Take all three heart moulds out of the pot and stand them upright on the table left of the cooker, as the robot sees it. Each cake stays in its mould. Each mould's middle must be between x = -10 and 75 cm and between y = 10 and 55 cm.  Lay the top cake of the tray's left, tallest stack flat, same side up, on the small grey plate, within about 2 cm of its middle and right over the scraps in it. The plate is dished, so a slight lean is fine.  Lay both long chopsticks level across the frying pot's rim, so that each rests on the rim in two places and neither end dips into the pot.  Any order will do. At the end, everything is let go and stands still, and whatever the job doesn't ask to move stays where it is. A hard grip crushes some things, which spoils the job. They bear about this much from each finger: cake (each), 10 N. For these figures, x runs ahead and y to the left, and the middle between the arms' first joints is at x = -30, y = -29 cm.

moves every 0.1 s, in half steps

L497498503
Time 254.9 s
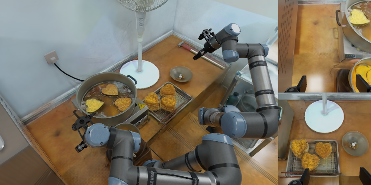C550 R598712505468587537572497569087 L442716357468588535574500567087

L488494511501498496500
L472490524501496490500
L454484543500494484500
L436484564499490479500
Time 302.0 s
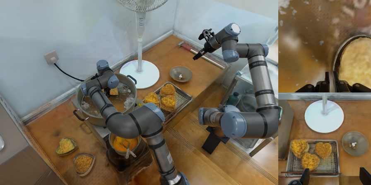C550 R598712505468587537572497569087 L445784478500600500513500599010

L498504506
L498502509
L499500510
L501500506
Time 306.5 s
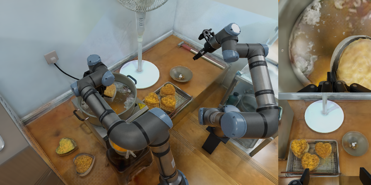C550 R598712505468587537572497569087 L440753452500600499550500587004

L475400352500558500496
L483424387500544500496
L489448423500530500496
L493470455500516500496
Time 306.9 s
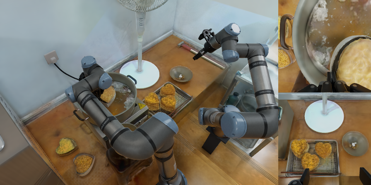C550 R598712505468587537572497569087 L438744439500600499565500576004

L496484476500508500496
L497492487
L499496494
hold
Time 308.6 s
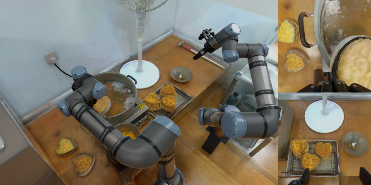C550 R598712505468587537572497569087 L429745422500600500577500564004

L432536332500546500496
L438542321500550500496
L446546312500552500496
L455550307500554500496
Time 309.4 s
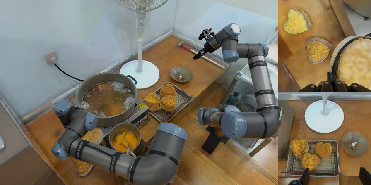C550 R598712505468587537572497569087 L417757375500600500597500524004

L509562330500550500496
L517560342500548500496
L522558357500544500496
L527554374500540500496
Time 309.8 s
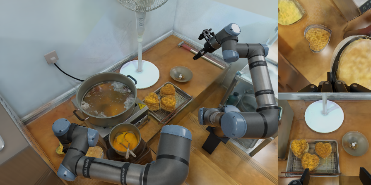C550 R598712505468587537572497569087 L418764356500600500600500504004

L528548391500536500496
L526542410500530500496
L523534428500526500496
L517526449500518500496
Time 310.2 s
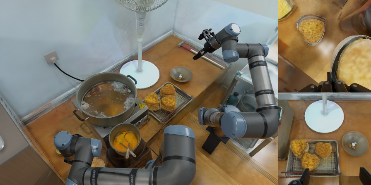C550 R598712505468587537572497569087 L421769344500600500600500491004

L511516468500512500496
L505510481500506500496
L502504491
L501502496
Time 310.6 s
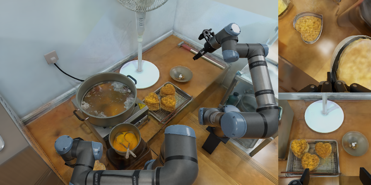C550 R598712505468587537572497569087 L423770341500600500599500487004

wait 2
L494510501
L486538501
L473582504
L465630505
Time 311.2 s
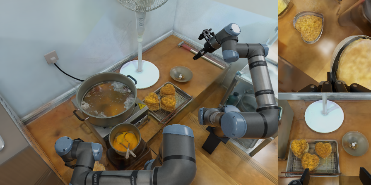C550 R598712505468587537572497569087 L421775341500600500599500487004

L463676503
L469710503
L485730503
L503734500
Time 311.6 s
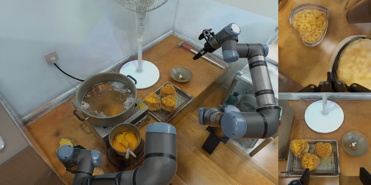C550 R598712505468587537572497569087 L417798341500600500599500487004

L521724499
L534702497
L539666496
L537622497
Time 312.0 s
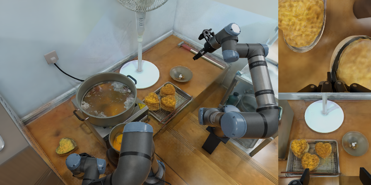C550 R598712505468587537572497569087 L420823341500600500599500487004

L528578497
L517546498
L511524499
L506512499
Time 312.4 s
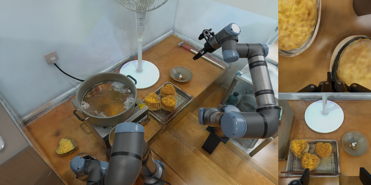C550 R598712505468587537572497569087 L422830341500600500599500487004

L503506500
L502504501
hold
hold
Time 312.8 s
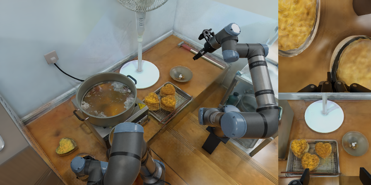C550 R598712505468587537572497569087 L423831341500600500599500487004

L500506500
L500510500
L500516500
L500518500
L500520500
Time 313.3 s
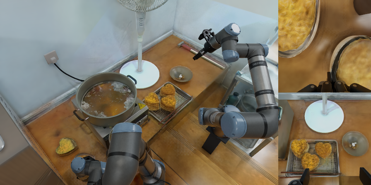C550 R598712505468587537572497569087 L423832341500600500599500487004

L500522500
L500516500
L500512500
L500506500500500500514
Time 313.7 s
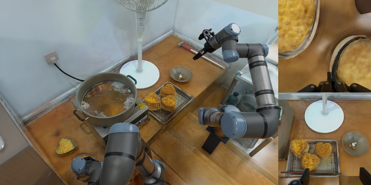C550 R598712505468587537572497569087 L423835341500600500599500487004

L500502500500500500507
L500500500500500500507
L500500500500500500507
hold
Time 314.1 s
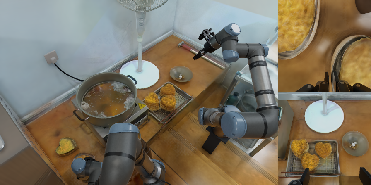C550 R598712505468587537572497569087 L423835341500600500599500487012

hold
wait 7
L500476500
L500452500
L499420502500500500540
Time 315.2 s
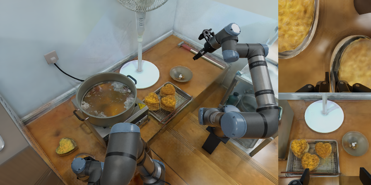C550 R598712505468587537572497569087 L423833341500600500599500487011

L497394500502500501540
L497370500502500501540
L497352500502500501540
L497342500500500500540
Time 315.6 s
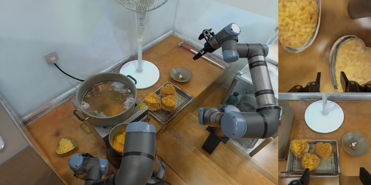C550 R598712505468587537572497569087 L423821341500600500599500487038

L500334500500500500540
L500372500500500500536
L500410500499500502536
L500448500499500502524
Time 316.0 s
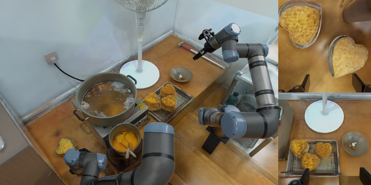C550 R598712505468587537572497569087 L423803341500600500599500487081

L500474500499500502510
L499486502
L499492502
L499496502
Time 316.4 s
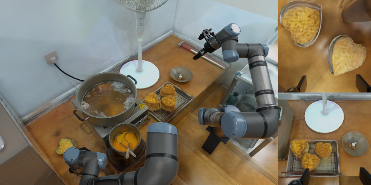C550 R598712505468587537572497569087 L423800341500600500599500487087

hold
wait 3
R498506506
R485524521497496497500
R467552546494490495500
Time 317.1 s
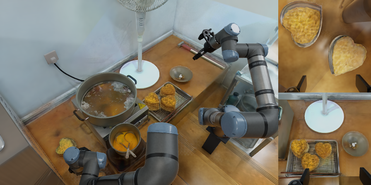C550 R597713505468588536572497569087 L422800341499600500599500487087

R441590568489486491500
R408632585487480487500
R372678591486474483500
R336722582487470478500
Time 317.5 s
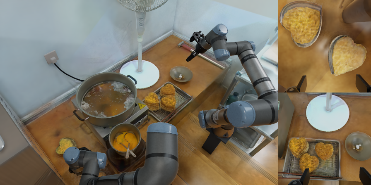C550 R588727515470591529566498575087 L422800341500600500599500487087

R362684557490476484500
R340712533490474481500
R321740502492472478500
R356694492494476482500
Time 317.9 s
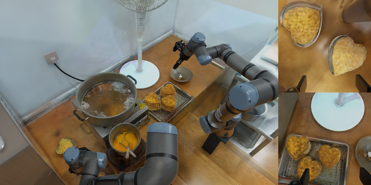C550 R569752521474594522557496582087 L423800341500600500599500487087

R340726463495474481500
R384666464497480485500
R372698438498478483500
R368718411498476480500
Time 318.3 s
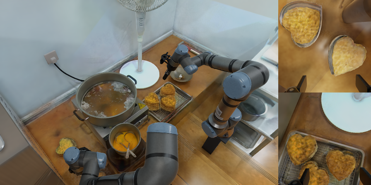C550 R552776517479596518548494587087 L423800341500600500599500487087

R395678423500480484500
R398690404501480483500
R411680397503480484500
R425668396502482486500
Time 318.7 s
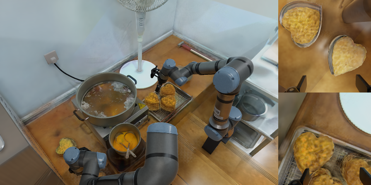C550 R539799506485597517540490591087 L423800341500600500599500487087

R444636411502484488500
R464592437502490491500
R479556462501494496500
R491530480
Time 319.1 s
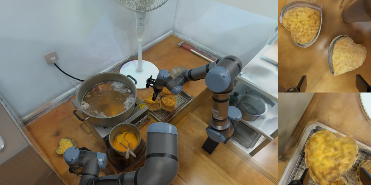C550 R534811498487598517535488593087 L423800341500600500599500487087

R495514491
R498508496
R500504497
hold
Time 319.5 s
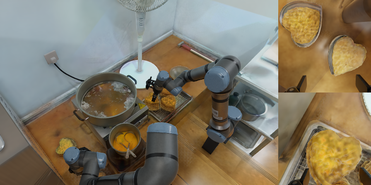C550 R533813496488598517534488593087 L423800341500600500599500487087

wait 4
R492508501504496493500
R484516500506492487500
R483516499506492487500
R478522498507488482500
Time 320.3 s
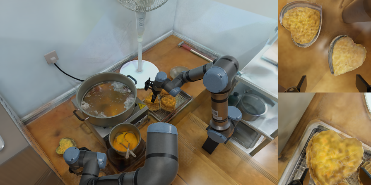C550 R532814496491598518532485594087 L423800341500600500599500487087

R476524498509486479500
R480520499508488484500
R482526500507490485500
R483532502506490487500
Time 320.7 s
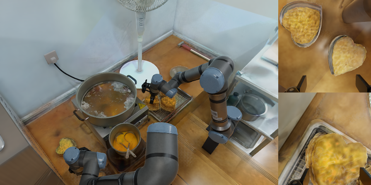C550 R530817496497598521526480594087 L423800341500600500599500487087

R489526501505494491500
R492532504504496493500
R495536503
R496528505
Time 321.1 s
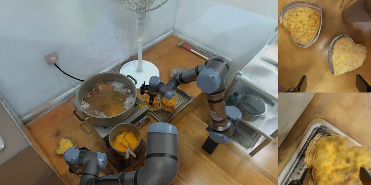C550 R529821496500597523523478595087 L423800341500600500599500487087

R497520503
R499512502
R501506511
R505502522
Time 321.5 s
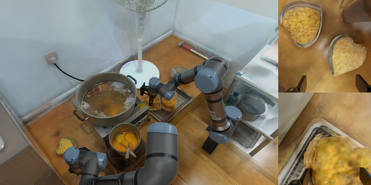C550 R528823497501597523523477595087 L423800341500600500599500487087

R507498532
R511496540
R511494543
R513494544
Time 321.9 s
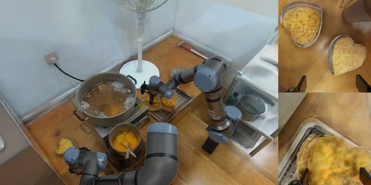C550 R530823501501597523523477595087 L423800341500600500599500487087

R513492547
R513492547
R514492546
R514494546
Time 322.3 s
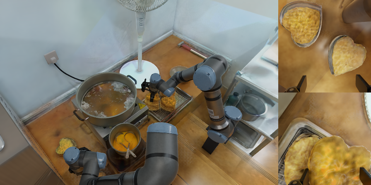C550 R531823507501597524523477595087 L423800341500600500599500487087

R510494535
R508496522
R504474508494498501462
R500454497492498501462
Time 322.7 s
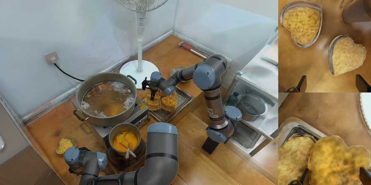C550 R532823510501597523523477595087 L423800341500600500599500487087

R500446500477496502462
R499442507463494503490
R500448513452492504475
R500452518444490505489
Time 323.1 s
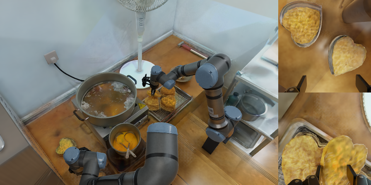C550 R532817510500600510521490597049 L423800341500600500599500487087

R503454521441490505500
R502454523440490507500
R505456522438490506500
R504456524437490507500
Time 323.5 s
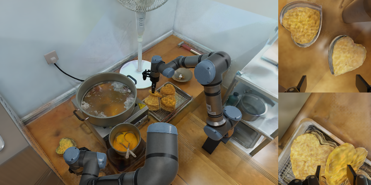C550 R532812513498599485516515598050 L423800341500600500599500487087

R504458524437490507500
R504458524437490507500
R504460524437488507500
R504462524437488507500
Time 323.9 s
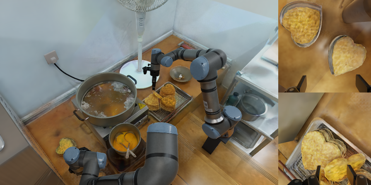C550 R533808516497591459511541591050 L423800341500600500599500487087

R504464524436488504500
R505464525436490504500
R505464525436490504500
R506464524436490504500
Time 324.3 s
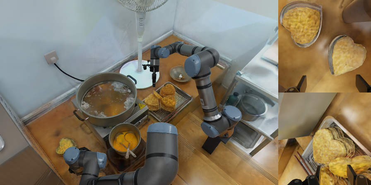C550 R533804519498577437506563577050 L423800341500600500599500487087

R505464525437490507500
R505464525437490507500
R503472518452492504500
R503478513466496503500
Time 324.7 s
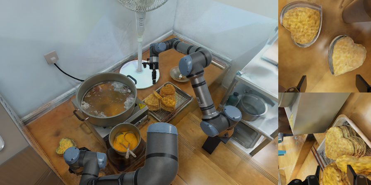C550 R534801522500559420501580559050 L423800341500600500599500487087

R502486507480498502500
R500490503492500501500
R502492501
R500494500
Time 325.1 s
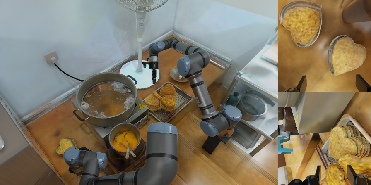C550 R534800523500555416500584555050 L423800341500600500599500487087

R500494500
R500496500
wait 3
R500500500502498501500
R501504498505494507500
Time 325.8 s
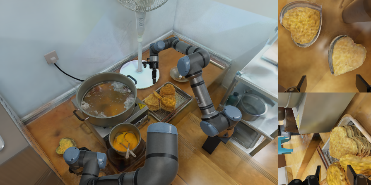C550 R534799523500555416500584555050 L423800341500600500599500487087

R501510496510486513500
R501518493518474523500
R502526491526464532500
R501532490532452540500
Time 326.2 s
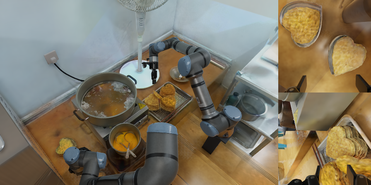C550 R534801522502560420488579560050 L423800341500600500599500487087

R501536490538440548500
R501538490545430553500
R499538492549420557500
R499534494554410558500
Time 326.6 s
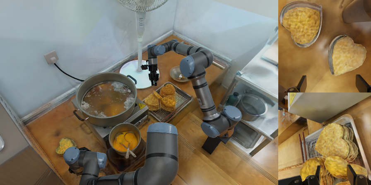C550 R534806521508575434455562565050 L423800341500600500599500487087

R498530496556402557500
R497522497559396554500
R496514499561390551500
R496504499563386547500
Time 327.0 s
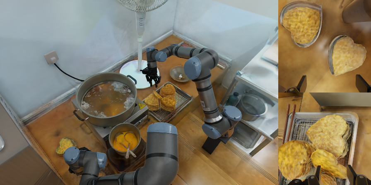C550 R534809521511590459419532549050 L423800341500600500599500487087

R496492499565384541500
R495480496564384535500
R498468493567386529500
R501458490567390522500
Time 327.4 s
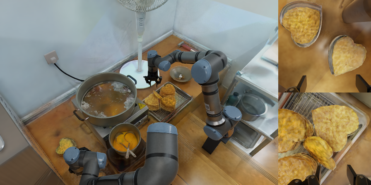C550 R533807521508599490401508510050 L423800341500600500599500487087

R504448485565396515500
R510440482565402510500
R514436477561410504500
R518434476558420502500
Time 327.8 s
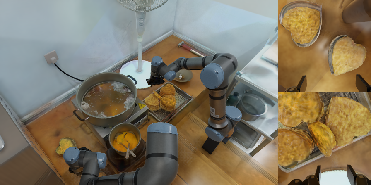C550 R534800519500598519405506470050 L423800341500600500599500487087

R519436474554430498500
R520440475549440497500
R519448477542450496500
R517456480534462497500
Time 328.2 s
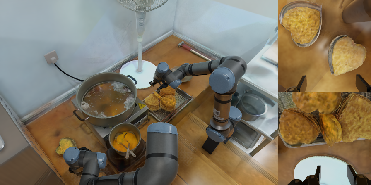C550 R536793516493592538416515448050 L423800341500600500599500487087

R513468485524472496500
R509480489515482497500
R505490494508490499500
R503496497504496498500
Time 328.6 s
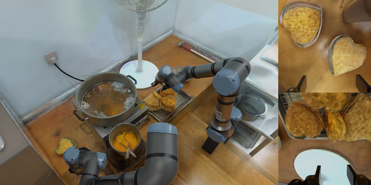C550 R537789514490589545421520442050 L423800341500600500599500487087

hold
hold
hold
hold
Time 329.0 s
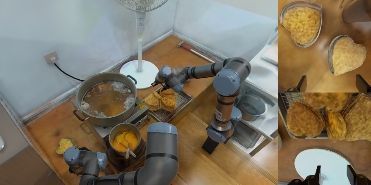C550 R538789514490589545421521442050 L423800341500600500599500487087

hold
hold
R498514499500500500488
R497526497500500500488
R497536497500500500488
